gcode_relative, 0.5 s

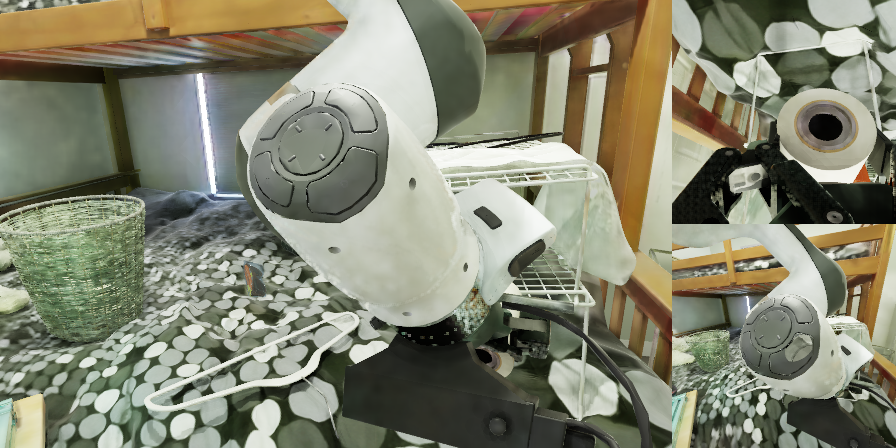R 547 -239 237, 69 24 -68, -44 89 -13, 61. Camera 221 -488 492, 50 82 -29, 84 -54 -5

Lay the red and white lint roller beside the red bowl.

G91 G1 X35.0 Y13.1 Z1.0 A-0.2 B-2.0 C0.2 S21.0
